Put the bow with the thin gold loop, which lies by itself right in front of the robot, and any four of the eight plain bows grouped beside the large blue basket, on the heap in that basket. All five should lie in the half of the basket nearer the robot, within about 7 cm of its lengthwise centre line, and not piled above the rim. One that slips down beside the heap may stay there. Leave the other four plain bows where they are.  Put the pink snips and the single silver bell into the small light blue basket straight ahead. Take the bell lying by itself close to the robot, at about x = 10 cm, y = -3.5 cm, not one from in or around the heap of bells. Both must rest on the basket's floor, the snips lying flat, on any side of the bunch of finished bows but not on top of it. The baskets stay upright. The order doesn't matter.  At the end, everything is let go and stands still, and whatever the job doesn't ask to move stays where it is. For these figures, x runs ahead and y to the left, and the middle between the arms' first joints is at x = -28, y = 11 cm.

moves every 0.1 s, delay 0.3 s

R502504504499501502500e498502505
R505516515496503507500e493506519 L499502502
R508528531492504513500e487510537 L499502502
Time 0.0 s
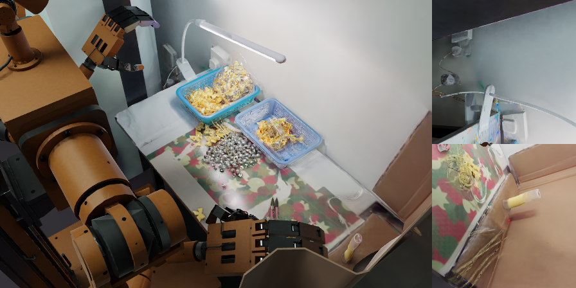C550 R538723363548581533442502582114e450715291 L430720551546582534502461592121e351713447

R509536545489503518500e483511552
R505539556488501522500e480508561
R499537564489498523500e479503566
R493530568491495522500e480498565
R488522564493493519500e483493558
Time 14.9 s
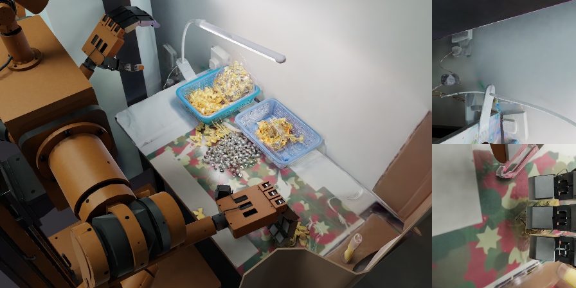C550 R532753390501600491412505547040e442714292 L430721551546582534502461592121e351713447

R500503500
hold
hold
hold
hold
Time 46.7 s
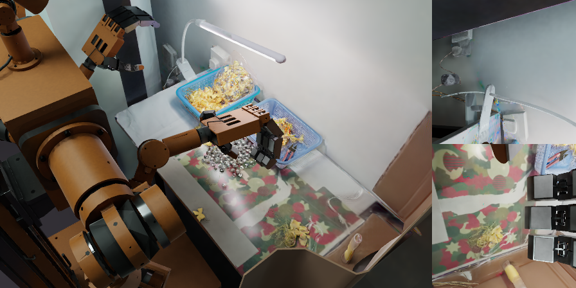C550 R523720427505595470412518543038e442718338 L430721551546582534502461592121e351713447

hold
R498502500e499500497
R494508503500497501500e496500495
R489516506498493502500e492499491
R483523509497490504500e487497489
R477529511497489505500e483496487
R470532512498487506500e480494485
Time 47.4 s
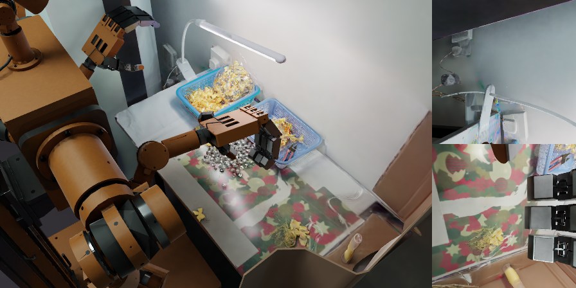C550 R520723429505595469409517539038e440718336 L430721551546582534502461592121e351713447

R465534511499485507500e478493481
R461534510501485507500e476491479
R458531508503486507500e474488479
R457526505505488507500e473486478
R459521501507490507500e473483478
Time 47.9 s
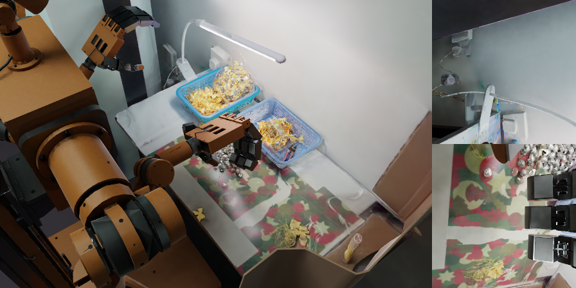C550 R505739435503595468401508515038e430714328 L430721551546582534502461592121e351713447

R462516496508492507500e472481477
R467511492510496507500e473479477
R474506487512500506500e474477478
R482502480511503504500e475476479
R491501473508506501500e477475481
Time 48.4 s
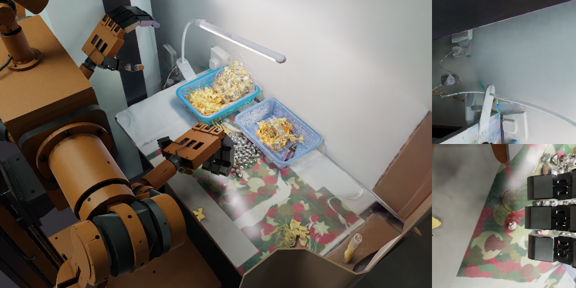C550 R483749435495598483400495498038e415704315 L430721551546582534502461592121e351713447

R497499469508509502500e479475482
R502499465508511502500e482476484
R505499462506512501500e484477485
R507500462504512500500e487479487
R508500464503511500500e489481490
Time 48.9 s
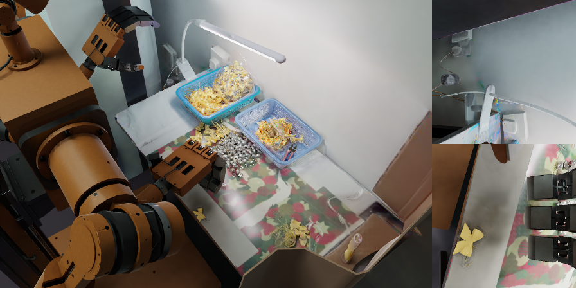C550 R481748419492600499401492511038e404692306 L430721551546582534502461592121e351713447

R507500468502509500500e491484492
R505500476500507499500e494488494
R503500486500504499500e497494497
R500500495e499497498
hold
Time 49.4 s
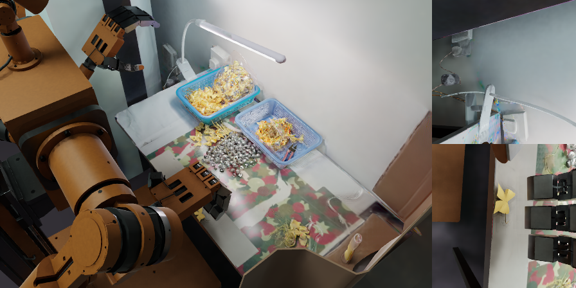C550 R484748404494600504404493526038e399685302 L430721551546582534502461592121e351713447

hold
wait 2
R500506499500502500500
R499512499500505501500
R498514499500506501500
R498513499500506500500
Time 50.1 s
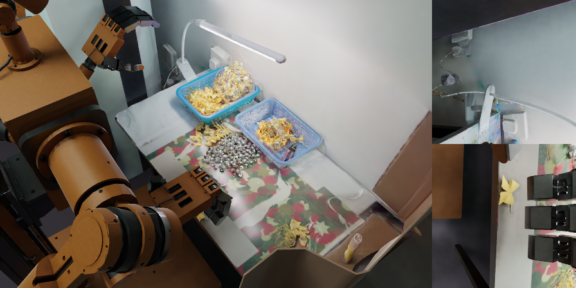C550 R484749403494600504404493528038e398684302 L430721551546582534502461592121e351713447

R500508500500504500500e503506503
R500506501e507509495
R500507501
R500507500
R500506500
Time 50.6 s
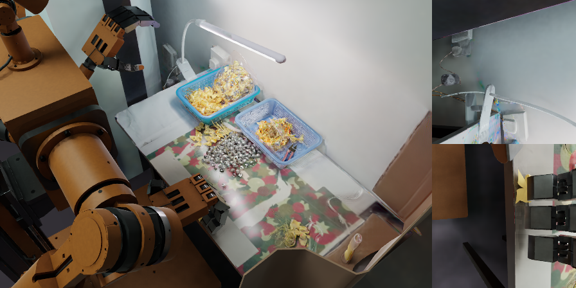C550 R483755402494600504407492536038e398685306 L430721551546582534502461592121e351713447

R506503502500496500500
R511501504500493500500e518517481
R513501504499492500500e522519479
R514501505500492500500
R510500504500494500500
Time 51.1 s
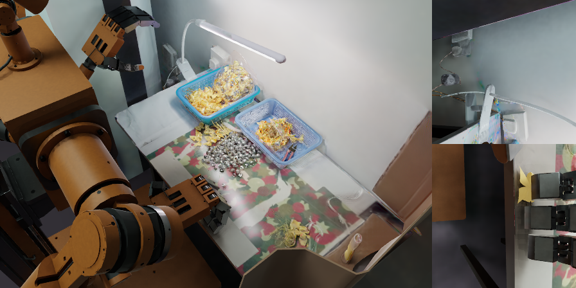C550 R486757403493600504405492531038e402689303 L430721551546582534502461592121e351713447

R510500503500494500500
R512500504500492500500
R514501505499492499500
R514501505499492499500
R511501503500494500500
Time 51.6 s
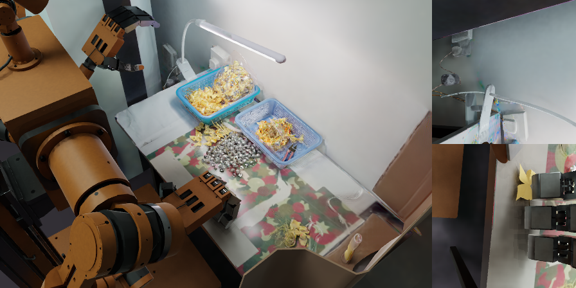C550 R492757405492600504402492518038e413697295 L430721551546582534502461592121e351713447

R511500503500494500500
R513500504500492500500
R514501504499492499500
R515501504499492499500
R512500504500494500500
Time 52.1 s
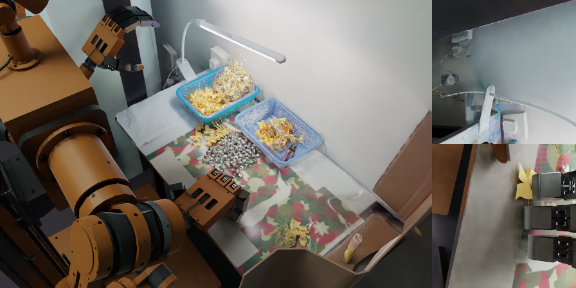C550 R498757408492600503401492506038e426704288 L430721551546582534502461592121e351713447

R512500503500494500500
R513500505500493500500
R515501504499492499500
R514501504499492499500
R513500504500493499500
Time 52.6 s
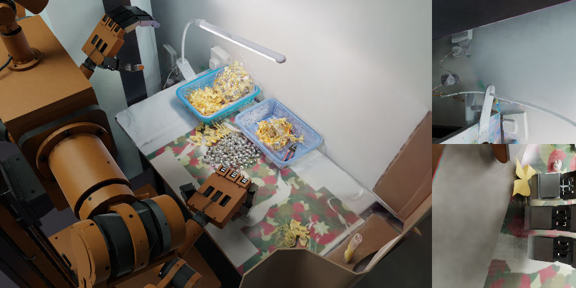C550 R505757410492600502401492493038e443709283 L430721551546582534502461592121e351713447

R508494502500497500500
R504488501
R501492501
R502496502499508499506
R504496504497515498506
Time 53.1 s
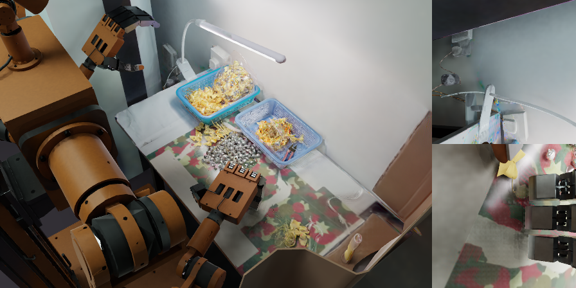C550 R510755412492600501402492484038e454711282 L430721551546582534502461592121e351713447

R501495506498518499500
R501496506498519499500
R502496506498519498506
R502495506498518498506
R502495506498518499500
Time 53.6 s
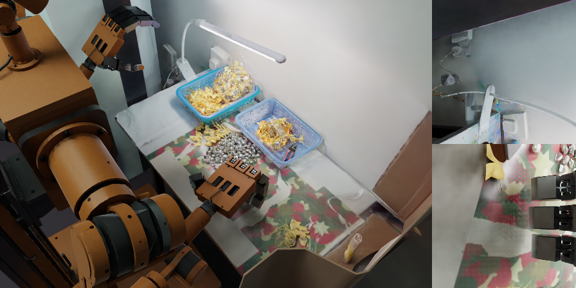C550 R512753413496600498400496509044e433709297 L430721551546582534502461592121e351713447

R502495506498519499500
R503495506498519498506
R503495506498518498506
R503494506498518499500
R503494508500519499500
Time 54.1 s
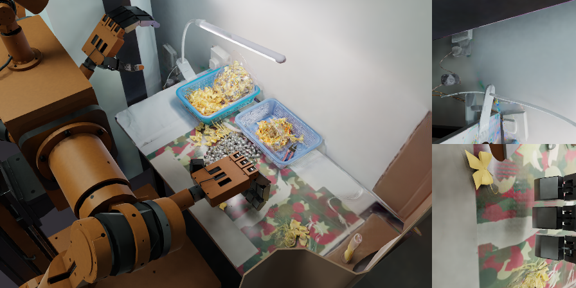C550 R514750416499600493409502542055e410701324 L430721551546582534502461592121e351713447

R502497506502511500500
R501499504502503501500
hold
hold
hold
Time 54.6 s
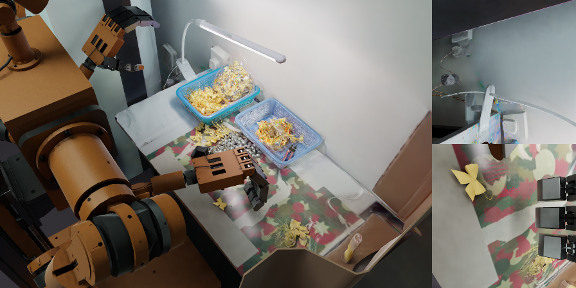C550 R515749417499600491421505561055e411701336 L430721551546582534502461592121e351713447

hold
R494502499501499500495
R489504497503498500495
R487505496503498501500
R487506495503498501500e506509478
R487506496503498501500e509511476
R489506496503498501500
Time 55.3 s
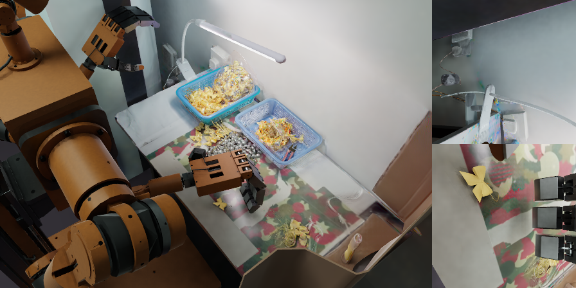C550 R512750417499600494420503560050e411701332 L430721551546582534502461592121e351713447

R489504497503498501491
R488504496503498501491
R487505496503498501500e506505482
R487505496504498501500e508507481
R487506496504498501500
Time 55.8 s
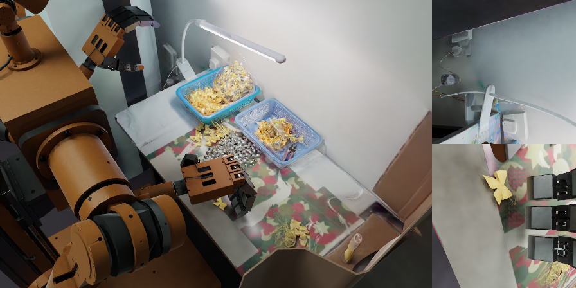C550 R505753415497600500418498557042e413704323 L430721551546582534502461592121e351713447

R489505496503498501500
R494507498
R498509499
R500508499
R500506500e510507498
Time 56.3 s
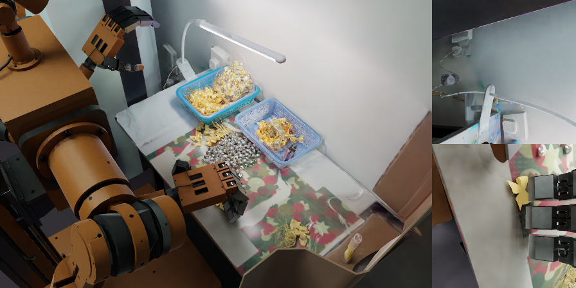C550 R500755413495600506416493554041e415706316 L430721551546582534502461592121e351713447

R503503499499493500500e517510481
R506502498500486500500
R507502497500484500500
R508501497499484500500
R508501498499483500500
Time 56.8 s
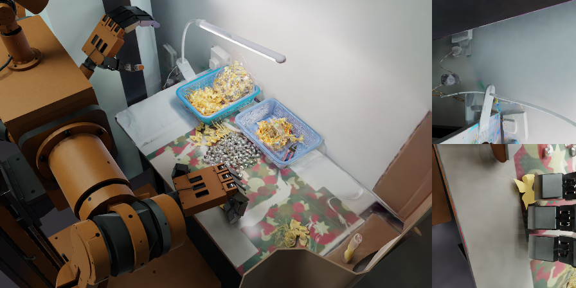C550 R500757414495600506411493545040e421708309 L430721551546582534502461592121e351713447

R509501497499483500500
R509501497499483499500
R509501497499484499500
R510501497499484499500
R511501497499483500500
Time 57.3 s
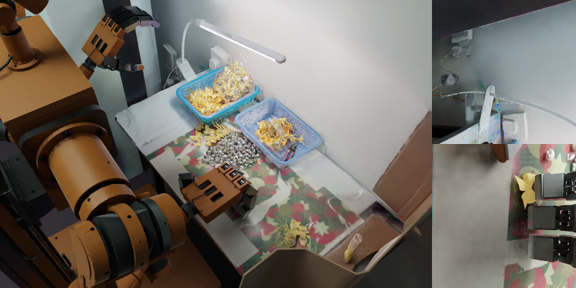C550 R504757412493600503402493517040e439711292 L430721551546582534502461592121e351713447

R512501497499483499500
R512501497499484499500
R509495498499491499500
R506489499499497499500
R502491501
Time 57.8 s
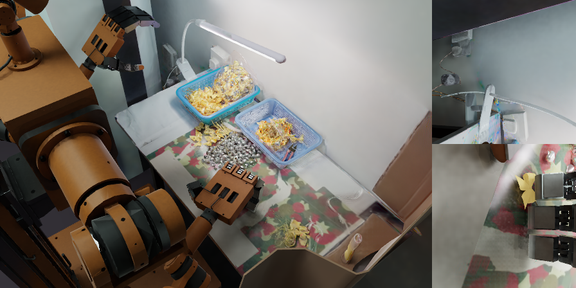C550 R509757412491600501401492487040e462711280 L430721551546582534502461592121e351713447

R502496502499508498500
R504496504498516497500
R500495506498518499508
R501495507498518499508
R502495507498518498500
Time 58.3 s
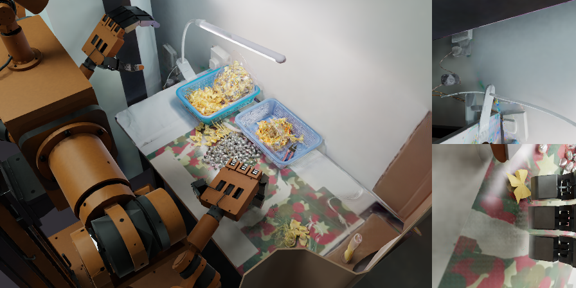C550 R512754412496600499400496495041e459711283 L430721551546582534502461592121e351713447

R502494507498518498500
R502494507498518498507e450491549
R503495507497518498507
R503495506497518497500
R503494507498518497500
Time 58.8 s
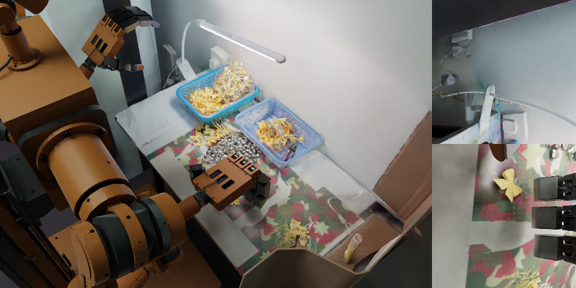C550 R513751416499600495404501528054e430712305 L430721551546582534502461592121e351713447

R502496505499510499500
R500497503
hold
hold
hold
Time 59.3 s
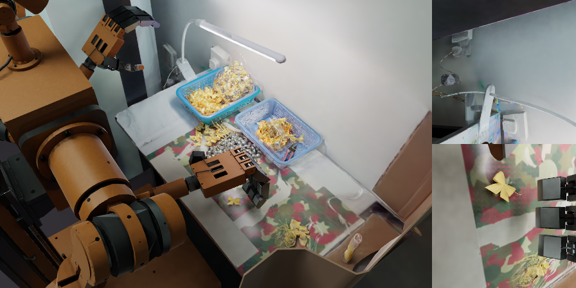C550 R514750418501600491413506548055e418708322 L430721551546582534502461592121e351713447

hold
R501504495500499499495
R502506492500499499495
R502507491
R501506492500499500500
R501506492
R501505493
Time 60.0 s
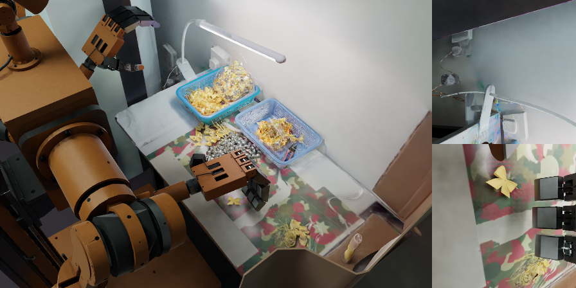C550 R515751416502600491412506547049e420709320 L430721551546582534502461592121e351713447

R500505494500499500500e509505489
R500504495e510505488
R501504495
R501503496
R501502497500499500500
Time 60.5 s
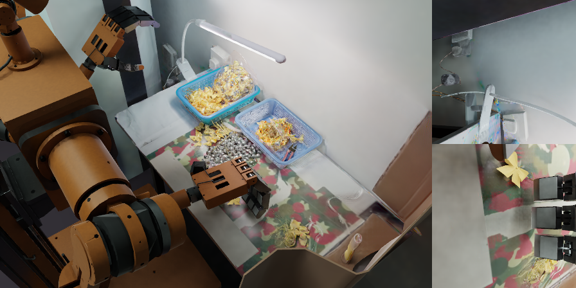C550 R515754412502600491412506546049e422710315 L430721551546582534502461592121e351713447

R500503498
R500504499
R500504500
R500503501
R500503500
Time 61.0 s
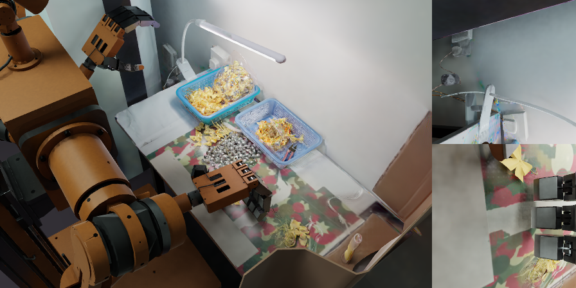C550 R516756410502600491411506545049e424711313 L430721551546582534502461592121e351713447

R500503500
R500502500
hold
R500502500
R500502500
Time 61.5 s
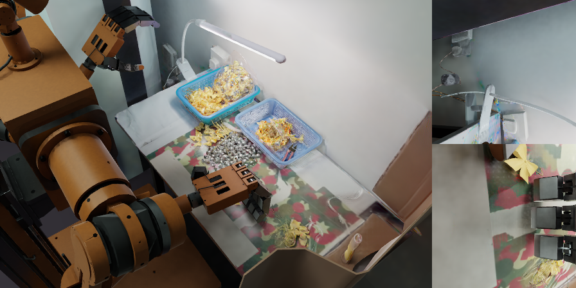C550 R516757410502600491411506546049e424711313 L430721551546582534502461592121e351713447

R500502500
R500503500e506503498
R500503500e506503498
hold
hold
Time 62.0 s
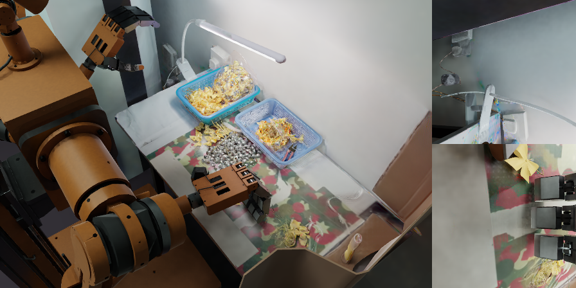C550 R516758410502600491411506546049e425711312 L430721551546582534502461592121e351713447

hold
R499502500500500500495
R499502500500500500495
R500502500499500500496
R500502500500500501494
R500502500500500500493
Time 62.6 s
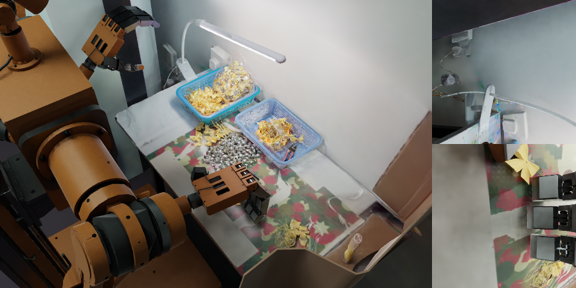C550 R515758411503600491411506546045e426712312 L430721551546582534502461592121e351713447

R500501500500500500492
hold
hold
hold
hold
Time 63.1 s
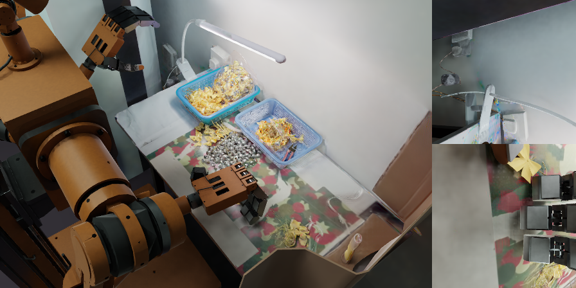C550 R515759411502600492411506545031e426712312 L430721551546582534502461592121e351713447

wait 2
R500499499
R500497499499500501500
R500493500
R500489501
R500488503
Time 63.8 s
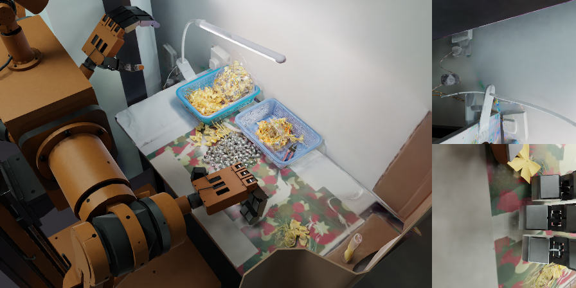C550 R516758410502600490411506545031e426712312 L430721551546582534502461592121e351713447

R500487505
R500487506
R501487506
R501487506
R501487506
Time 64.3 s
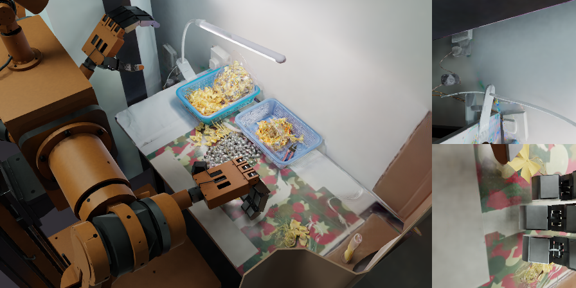C550 R516752412502600490411506545031e423711314 L430721551546582534502461592121e351713447

R500488505
R500488505e500501504
R501487506e501501504
R500488507
R500487507
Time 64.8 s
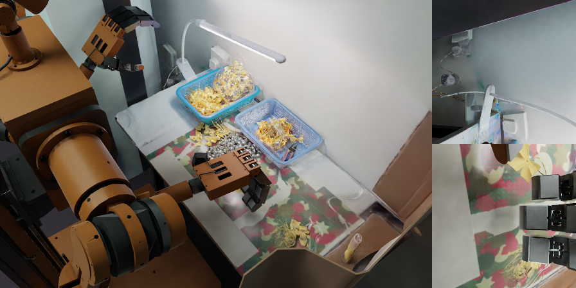C550 R516746414501599489411506546031e421709318 L430721551546582534502461592121e351713447

R500487506
R501486506
R501487506
R501488506e501501506
R501488506e502502505
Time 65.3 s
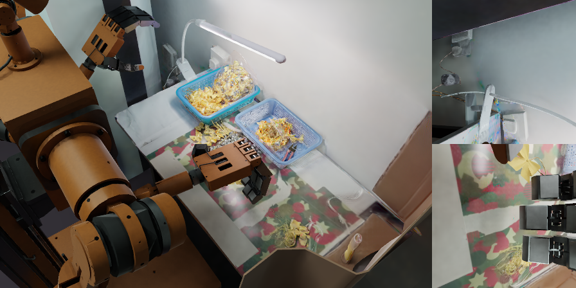C550 R517738418502599490411506545031e420709321 L430721551546582534502461592121e351713447

R500487507
R500486506
R500486506
R501487507
R501488506e503502507
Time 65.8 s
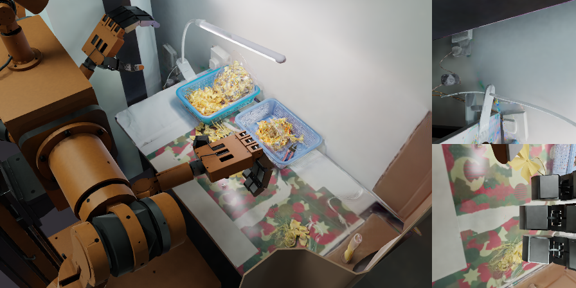C550 R517732421501599490411506545031e419708325 L430721551546582534502461592121e351713447

R500493503e505503502
R500498502
hold
hold
R498499507501499499500e502501501
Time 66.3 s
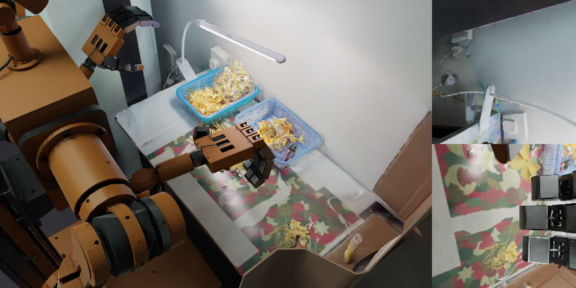C550 R518728423501599490411506545031e419708329 L430721551546582534502461592121e351713447

R493495525504495499500e508505506
R487489548507489498500e516510512
R479483570510484497500e524513519
R469479585511480496500e532515525
R459477594510477496500e539515530
R450477596509474495500e545512535
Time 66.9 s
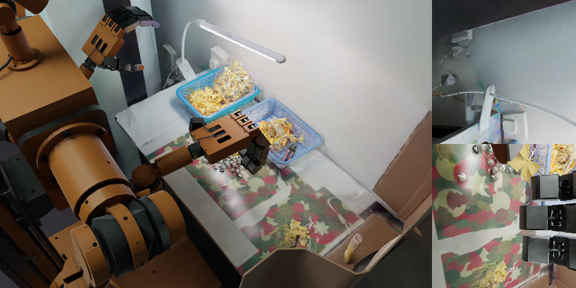C550 R512724441504600501406503533031e426711333 L430721551546582534502461592121e351713447

R444481592508472494500e549508537
R443490583504472492500e553504538
R447501573500473491500e555498540
R458512561496476490500e554491540
R474521549492480489500e553485539
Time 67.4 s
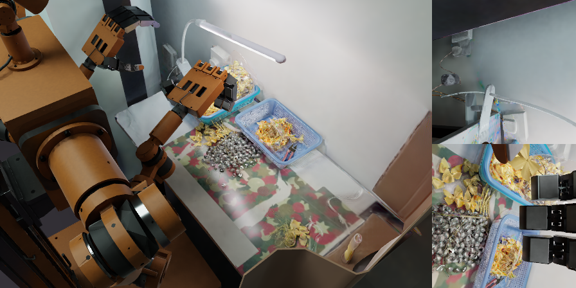C550 R486716490507598519401509486031e448715350 L430721551546582534502461592121e351713447

R491526540491483490500e550481537
R509527531490488490500e546477533
R526525523489493488500e540475529
R532519518490496491500e534475525
R535513513492498492500e526478520
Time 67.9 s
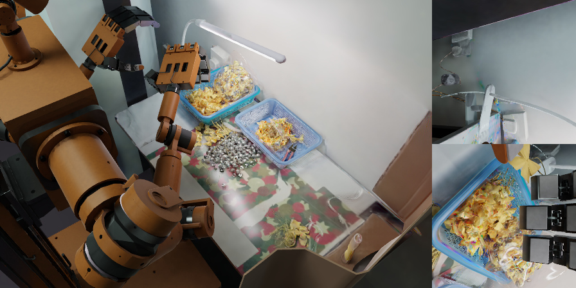C550 R475728515517598509415519451031e474709368 L430721551546582534502461592121e351713447

R530508509495500495500e519483513
R521503505497501496500e510490508
R507500502e504496503
hold
hold
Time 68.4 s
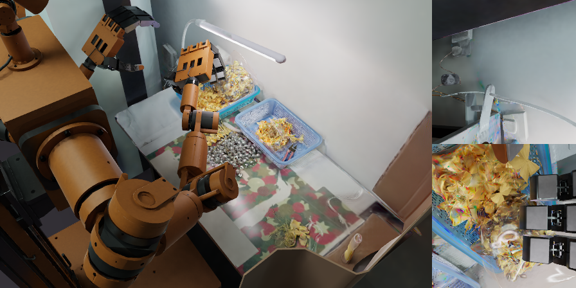C550 R490734520527596497418521446031e487700377 L430721551546582534502461592121e351713447

hold
hold
R495500496500500501510
R490499493500501502510
R489499491500501503500
R488499491499501503500
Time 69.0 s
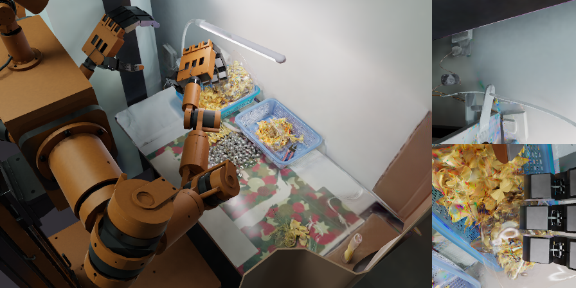C550 R489733520527596497419521446040e486700377 L430721551546582534502461592121e351713447

R489498491499501503500
R488499491500501504500
R489499492500501503500
R489499492499501503510
R488498492500501503510
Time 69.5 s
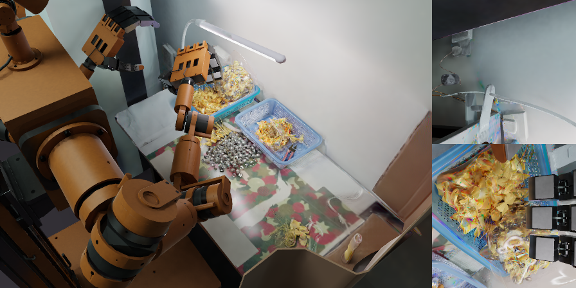C550 R483732516522597497417517447041e480705373 L430721551546582534502461592121e351713447

R488499491500502503500
R488499491499502503500
R487498492499501503500
R488498492500501503500
R490499493500501503500
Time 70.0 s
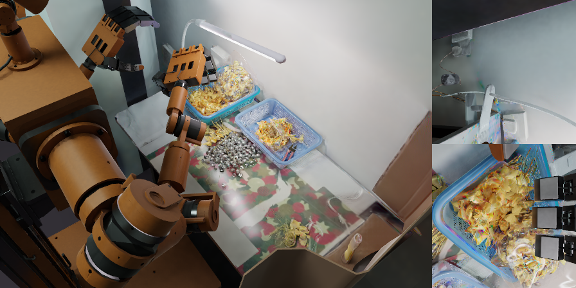C550 R477732512518598495415513450051e472709369 L430721551546582534502461592121e351713447

R493500495
R494499495500500502511
R493499495500501502511
R493499495
R493499495500500502500
